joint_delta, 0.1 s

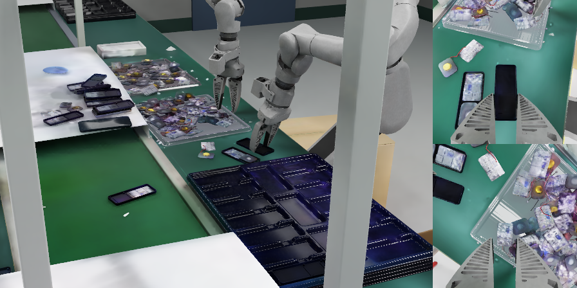R joints 44 -50 -137 -121 133 -51 -38, 353 -205 67, 0 -4 -100, 64 -77 3, 49. L joints 12 56 83 -135 -81 65 18, 335 28 21, 12 -35 -93, -94 -35 1, 49. Camera 1126 1698 837, -33 -85 -40, -93 36 0

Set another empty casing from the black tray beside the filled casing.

R500500500500500500500501 L498500497498492502504490
